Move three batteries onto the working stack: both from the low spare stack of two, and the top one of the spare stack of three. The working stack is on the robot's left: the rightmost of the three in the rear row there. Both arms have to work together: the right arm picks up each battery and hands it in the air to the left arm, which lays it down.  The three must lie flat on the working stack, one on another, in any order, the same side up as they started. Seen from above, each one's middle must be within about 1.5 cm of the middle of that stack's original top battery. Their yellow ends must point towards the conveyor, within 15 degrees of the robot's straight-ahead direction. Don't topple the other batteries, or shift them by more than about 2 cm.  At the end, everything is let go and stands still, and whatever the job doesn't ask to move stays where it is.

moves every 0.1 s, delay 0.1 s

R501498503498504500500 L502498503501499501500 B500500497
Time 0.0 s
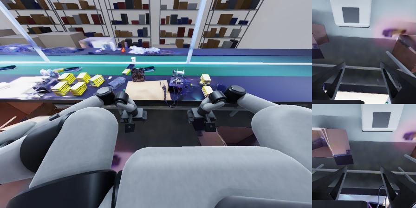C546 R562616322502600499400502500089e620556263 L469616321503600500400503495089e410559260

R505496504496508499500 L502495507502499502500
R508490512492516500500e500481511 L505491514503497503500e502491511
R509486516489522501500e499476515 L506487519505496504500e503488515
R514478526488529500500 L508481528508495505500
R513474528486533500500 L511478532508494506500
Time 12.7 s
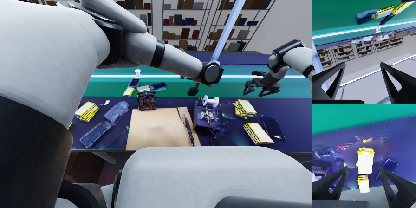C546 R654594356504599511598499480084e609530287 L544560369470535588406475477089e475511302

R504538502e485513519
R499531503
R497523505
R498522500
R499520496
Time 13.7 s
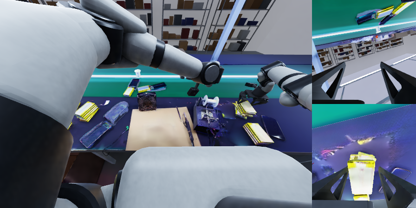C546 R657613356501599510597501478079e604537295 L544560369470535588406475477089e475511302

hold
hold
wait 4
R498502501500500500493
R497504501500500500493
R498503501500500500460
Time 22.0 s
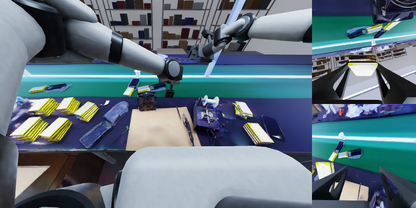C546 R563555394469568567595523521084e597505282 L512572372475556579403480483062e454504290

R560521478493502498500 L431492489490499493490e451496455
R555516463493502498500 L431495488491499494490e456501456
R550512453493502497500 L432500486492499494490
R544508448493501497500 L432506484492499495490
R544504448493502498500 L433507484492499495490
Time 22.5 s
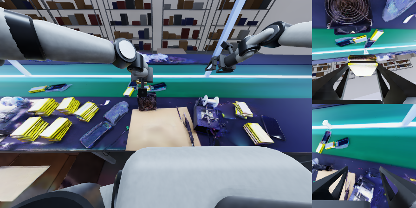C546 R590565379475577559597520515084e605505271 L479571364482572567402487487062e433501269

R544505447493502498500 L433505485493500495490
R544506446493502498500 L429504487494499496490
R543506446493502498500e512501458 L428505486494498496490
R543506446494502497500e510503459 L432506485494498496490e487509477
R544509446493503498500 L432509484493499496490e488510483
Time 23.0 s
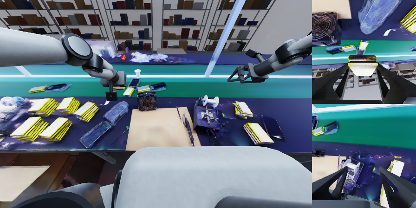C546 R612567354481584551598516510084e611503251 L447575356489582557401493491062e426503253

R544512444492503498500 L431511483493499496490
R542512445492503498500 L432516482492498496490
R539511448492502498500 L437516484493499496490
R534527453488504496500 L446518487495500496490
R528541458485505495500 L452521486496499497490
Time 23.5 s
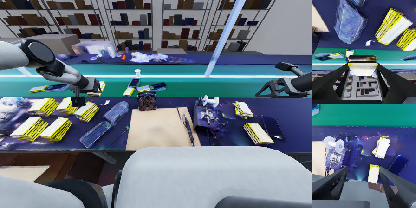C546 R633574328488591539599512504084e612504237 L415581348494589546400497492061e422506250

R519549470484504494500 L463521488496499497490
R511552480484504495500 L470517492497500498490
R503545489486503496495 L480511497
R499538493489502497495 L487507499
R499527494492502498500 L496503502
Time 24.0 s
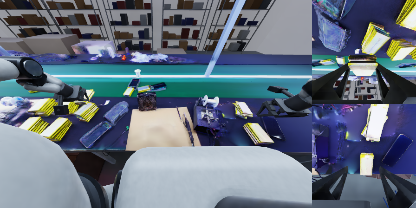C546 R642595316499598517600502495082e614507242 L398590342496592540400499491061e420509252

R499520495494501499500 L498499502
R499510498497500500500 L500498503
R499505498 L501497503
R499502499 L501498503
R499502499 L501498503
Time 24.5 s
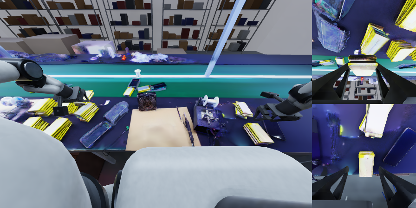C546 R642601315501599511600499493080e614508247 L397591342496592540400499491061e420510253

R499502499 L501498503
R499502499
R499502499
R499502499
hold
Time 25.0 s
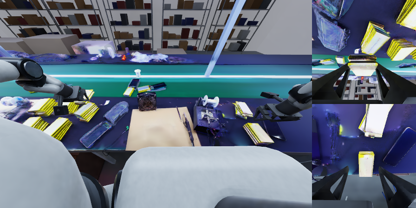C546 R642601315502599511600499493080e614508247 L398590342496591541400500491061e420510253

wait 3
R501505500 L496505498
R503510499 L491509496500500499490
R506520498 L482518491
R508527497500501500500 L476524489
R505528497 L479528488
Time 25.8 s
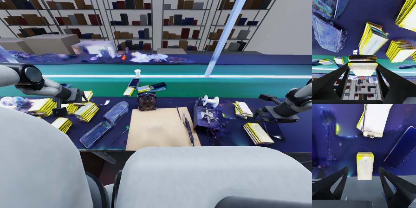C546 R644607315502599511600499493080e615510249 L393594342498591542400501492061e420511254

R502525498 L484529489
R500519500 L493523493
R500516500 L498517496
R501512499 L500510498
R501510500 L499507498
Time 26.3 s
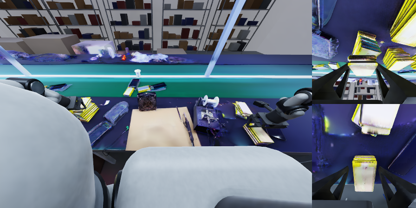C546 R644617314500599511600500493080e616513253 L388604339498591542400501491061e419515256

R501505500 L498506497
R501502500 L499506497e496505498
L500507497e495505498
L500508494
L497509492
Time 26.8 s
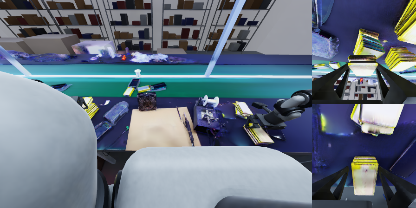C546 R644619314500599511600500493080e616514255 L389605340499591542400503492061e418517257

L497505496
L498503497
L499503497
L498503497
L498503497
L498503497
L498503497
L498502497
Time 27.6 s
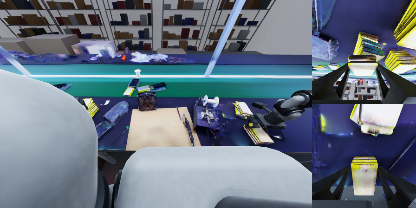C546 R644619314501599511600500493080e616514255 L389607340499591542400503492061e417517257

L498502497
L499501498
hold
hold
hold
R500500500500500500460 L500501499499500499522
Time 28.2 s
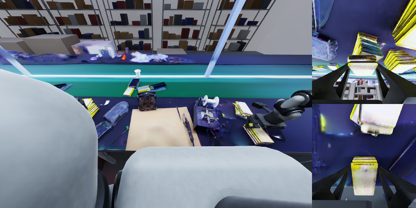C546 R644619314501599511600500493080e616514255 L388607339498591542400502492061e417517257

R500500500500500500460 L500500500499500499522
R500500500500500500460 L501501500500501499519
R500500500500500500460
R499500500500500500460
R499500500500500500460
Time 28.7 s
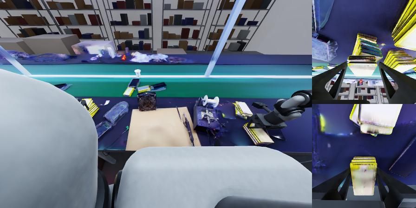C546 R645619314501599511600500493061e616514254 L388607339498591541400501492081e417517257

hold
R500492500 L500493498
R500484501 L500486497
R498468502501499501490 L504471497
R500453506504499501490 L509461498502500501500
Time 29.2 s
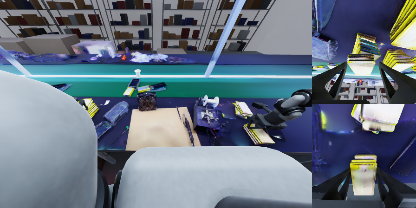C546 R643617313500600509600500493061e615513253 L388604338498591541400502491081e418516255

R501436510510498502490 L527456507506500503500
R500428513514497504490 L540456513508499504500
R497424514516497505490 L551460515509500504500
R497424515516497504490 L552464515509499505500
R486435526515497505490 L555471513509499505500
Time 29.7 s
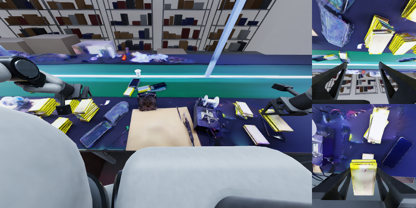C546 R642587318493596525600508498061e613506239 L405584343494586551400498491081e420508245

R477444538515496505490 L558476513509499505500
R465466548512496504490 L562484512508499504500
R458481557510496503490 L563488511508500504500
R456491561508496502490 L564490511508500504500
R456495560508497503490 L567491511507500504500
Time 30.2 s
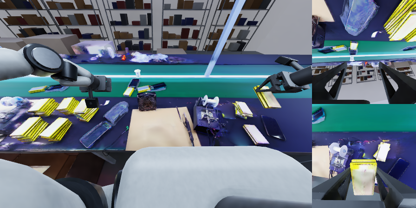C546 R628568338484588544599515505061e612504241 L434574350486576563401492488081e421506241

R458496558508498503490e504508539 L568491511507500504500e496505524
R457496558508497503490e503511540 L568492510507501504500e497508530
R456500557507497503490 L567496509507500504505
R456502556506497503490 L566499507506500504505
R456496559508497503490 L570496508506501504500
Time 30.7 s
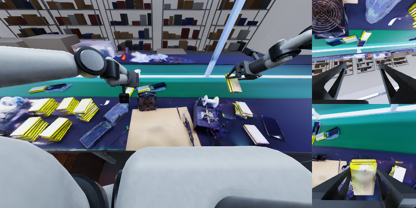C546 R607568366478581554598519511061e612507261 L466569357479565573402486484084e422508255

R454491560509497503490 L570494508506501504500
R451492557508497503490 L570493508507501504500
R448494554508497503490 L570493509507501504500
R439490543508497504490 L568492510507501504500
R433487532507497503490 L567491511508501504500e547505549
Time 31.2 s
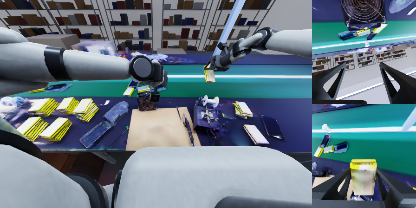C546 R585567393473573563596522516061e605514281 L499567361475554580403481483085e432514281

R429482514506497503490 L568491509508501504500e554500543
R428478502507497503490 L567489509508500504500
R434478493505497502490 L561491506507501504500
R444478491505499501490 L555493505506500503500
R455480492505499501490 L544494504505500503500e547490510
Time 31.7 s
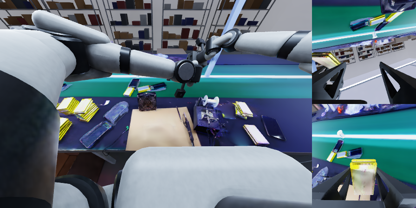C546 R553562396468567567595524521061e599515288 L529563367472542586405477480085e456517300

R461483492504499501490 L536494503504500502500e542485503
R473486495e484480498 L526493501504501502500
R481483498503499500490 L519497500
R490482503504500501490 L509500499e513491497
R496488503 L503500500e509491496
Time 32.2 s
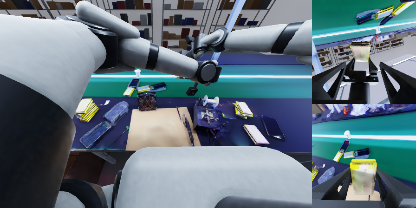C546 R539559392467565569594525523061e594510289 L543560369470536588405476478085e471514303

R499492502 L502499500
R498492502
R498492502
R498493502
R499495502
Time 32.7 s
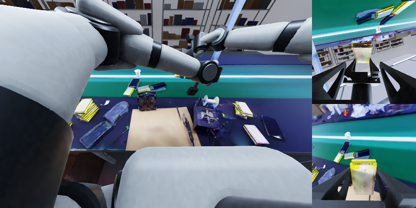C546 R539558392467564569594524523061e594509288 L543560369470536588405476478085e473512302

R499497501
R500498501
hold
hold
hold
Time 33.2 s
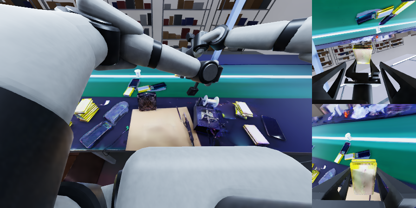C546 R538557393467563570594524523061e594509288 L543560369470536588405476478085e473512302

hold
L497504507
L495508513
L491513521500499500500e507498499
L491516525e509499499
L493509521
L497505515
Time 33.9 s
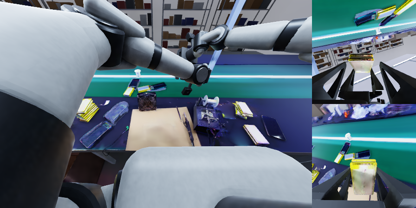C546 R538557393467563570594524523061e593509288 L539566378469536588406475477085e475512302

L500503506500500500460
L501502501500500500460e504499499
L501500499500500500460e503497499
L502498500500500500460
L502499500500500500460
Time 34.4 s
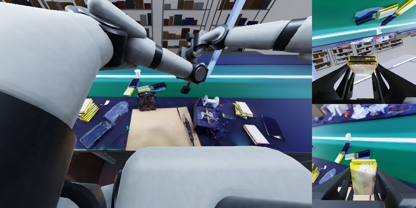C546 R538557393466563570594525523061e593509288 L539567381469536588406476477060e476512302

L501499500500500500460
hold
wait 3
R500501499500499500526
R500501499500499500526
R500501500500500499523
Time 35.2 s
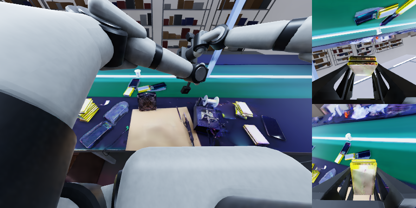C546 R538556393467563570594525523071e593509288 L539567381469537588406476477060e476512302

R499502499499500499506
R500503499 L499498501
R500502499 L499498501
R501503499
R503496496 L500506497
R505488493 L499512493
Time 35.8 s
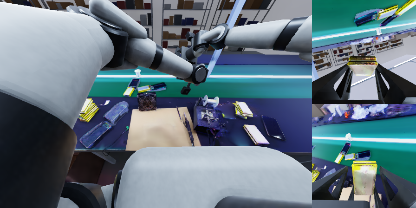C546 R538556393467563570594524523085e594508288 L539567380469537588406476477060e475512302

R517482492 L482514489497500498490
R530481492499501500500 L467513485493500497490e472487489
R550499502497502499500e507493486 L443503488490499495490e453478479
R561515512496502499500e505501495 L431490492490499494490
R569525510495503498500 L426487491489499494490
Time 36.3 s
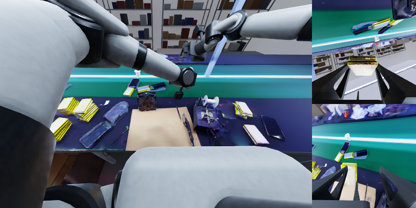C546 R550550392467565569594524523085e596505283 L525573374472548583404478481060e464509297

R568530503493502498500 L428487490489499493490
R564526487493502498500 L430490488489499493490
R563522474493503498500 L430491487490499493490e452495452
R556515459493503497500 L431495485491499493490e457500452
R552510451493503497500 L430500484491499493490
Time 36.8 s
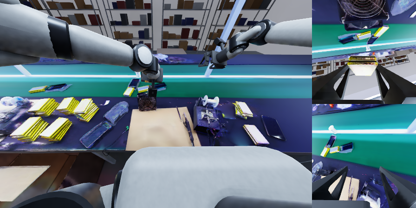C546 R582563387472574562596522517085e602506277 L490570368478566572402484486060e439502276

R547505447493502497500 L430506483491499495490
R548504447494503497500 L431506482492499495490
R548506446494503497500 L429504484494499495490
R546507446493502497500 L428503485495499496490
R546507446493502498500e511502459 L429505484494498496490e486508472
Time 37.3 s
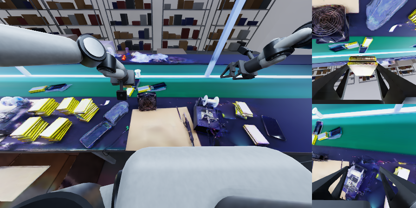C546 R606567361479582553598518511085e609503257 L457573358486578561401490490060e427502256

R545507446494503498500e509503459 L432506483493499495490e488509478
R548510444494504498500 L431507483493499495490
R547512442492503498500 L429511481492498496490
R544514446492503497500 L434510482493499495490
R541518450492503496500 L437510484494499495490
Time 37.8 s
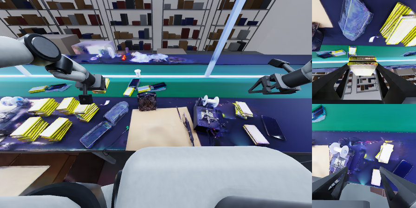C546 R629572334485589543599514505085e612504240 L422577350490586550401494491060e422505248

R532538457487504496500 L443514484494499496490
R524553465485505495500 L449517485495500496490
R515560477484504495496 L462517488496500496490
R507560486485502495500 L469515491497500497490
R503548494489502496500 L481510496
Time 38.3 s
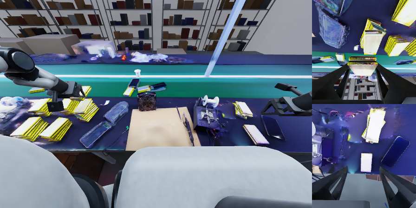C546 R644592316496597523600505495083e613506239 L395584341494591541401498490060e421508250

R501541495491502497500 L488506499
R501529495494502498500 L498502502e495506501
R500521496495501498500 L501500503e495505500
R500511499 L502502499
R500505499 L499504496
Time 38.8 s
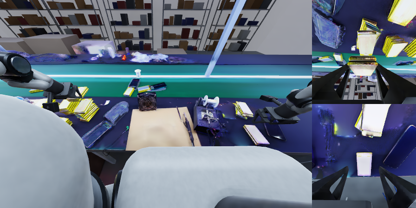C546 R645607314501599511600499492082e615510249 L391585342497591542400500491060e419510252

R500503499e503503498 L500502497
R500502499
R500504497
R503503493
hold
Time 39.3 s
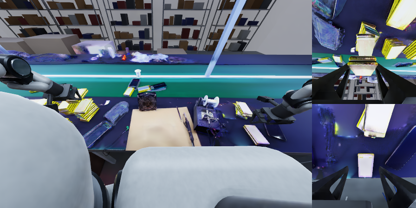C546 R644608315501599510600500493082e615511250 L391586341496591541400500490060e419511252

hold
hold
hold
hold
hold
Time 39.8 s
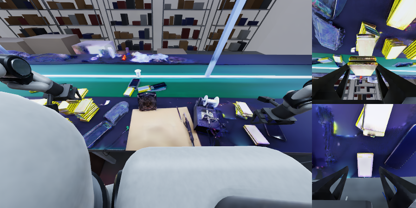C546 R644608314501599510600500493082e615511250 L391586341496591541400500491060e419511252

hold
R501506500 L498507498
R502511499 L495513496
R503520499 L493525491
R505526499 L491532489498500499490
R503528498 L494527492
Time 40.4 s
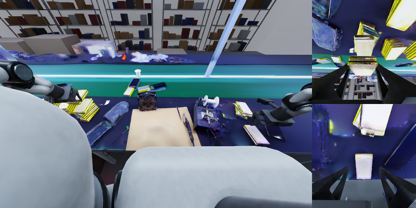C546 R646612314502599511600499492082e616512251 L389591340496590543400500491060e419512252

R499528499 L497521494
R498522501 L498510500
R498517502 L498506500
R498513501 L498506499
R498511502 L499507499
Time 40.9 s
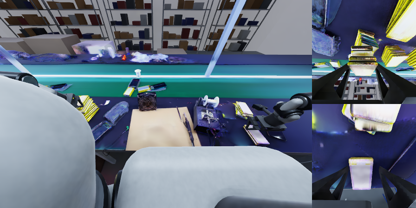C546 R647622313502599510600499493082e617516255 L388598338497591541400501491060e418514253

R498508501 L499508499
R498504501 L498508498
R498502502 L498507499
R498502502 L498507499
R498502502 L499506499
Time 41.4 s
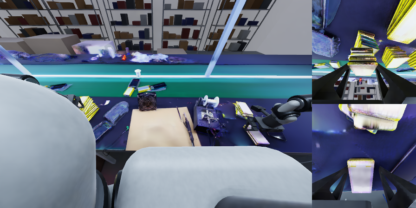C546 R647625313502599510600499493082e617517256 L388600338497591542400501491060e418514253

R498502502 L499504499
R499501501 L499503499
L499503499e496504499
L499503499
L499505496
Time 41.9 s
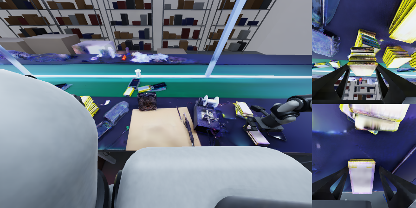C546 R646625313502599510600499492082e617517256 L389600340498590543400502492060e417515254

L496503496
L498499499
L498499500
L498501499
hold
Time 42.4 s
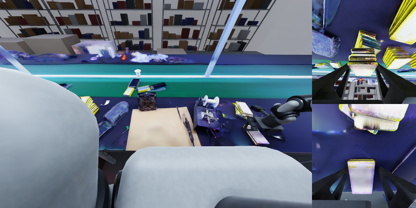C546 R646625313502599510600499492082e617517256 L388601338498591542400502491060e417515253

hold
hold
hold
R498501501500501501490
R496502501500501501490
R497502500500500500460 L501500500500500500523
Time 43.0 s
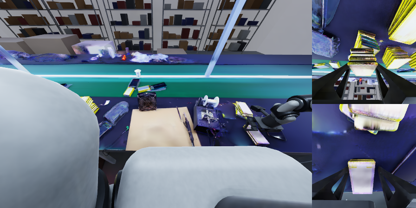C546 R646625314501599511600500492074e617517257 L388601338498591542400502491060e417515253

R499502499500499500460 L501500500500500500523
R500501499500500499460 L500500500500500500520
R500501499500500500460
R500502498500500500460
R500502499
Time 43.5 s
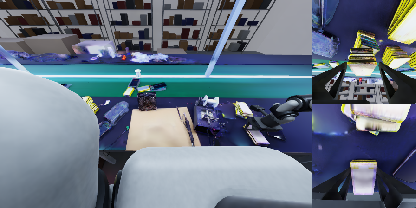C546 R645625314501599511600500491060e617517256 L388600338497591542400501491081e417515253

hold
R500494499 L501495499
R500487499 L501489498
R498470500501499500490 L503475497
R501455503503499500490 L505465497
R504437508508499501490 L522461506506500502500
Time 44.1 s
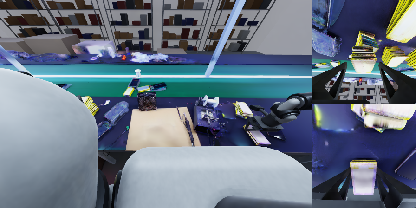C546 R643620313499600509600501493060e616515253 L389596337497592540400501491081e418513251

R502430510511498503490 L539465513509500503500
R499425512513498504490 L551470516510500504500
R500425511513498503490 L551475515509499504500
R495428514514497504490 L554480513509499504500
R491430519514497504490 L554481514509499504500
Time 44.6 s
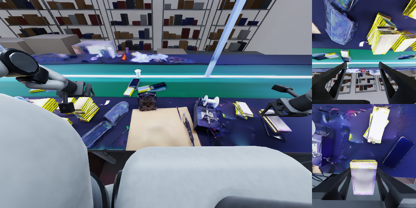C546 R642588317492596526600509498060e614506238 L410580344491584553401495490081e420507242

R480445533513497504490 L557488511508500503500
R470459545512497503490 L558490511508500503500
R463479551509497503490 L560492510507500503500
R458487558509497502490 L562493511507500503500
R458492559508497502490 L561493512507500503500
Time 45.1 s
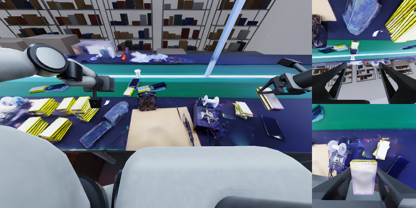C546 R629569336484589544599515504060e613504239 L438574350484575564401489487081e421506241

R459495556507497503490 L562494511506501503500
R460495557507498503490e504510539 L562494511506501503500e497509533
R458494557508498503490e503513540 L563494510507501503500e499512538
R457499555507497503490 L563497509506500502505
R457502552505497503490 L563498508505500502505
